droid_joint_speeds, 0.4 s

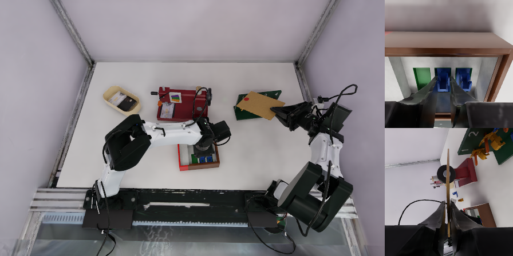R joints -34 67 39 -12 -61 50, 294 -314 211, 80 51 -31, -21 -24 -95, 3. L joints -64 119 85 -50 -16 -70, 189 -45 32, 29 3 -96, 12 -99 0, 14. Camera -147 -22 874, 48 2 -88, 2 -100 -1

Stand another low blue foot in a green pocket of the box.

[0.00, 0.00, 0.00, 0.00, 0.00, 0.00, 1.00, -0.01, 0.00, -0.01, 0.01, -0.02, 0.02, 0.64]
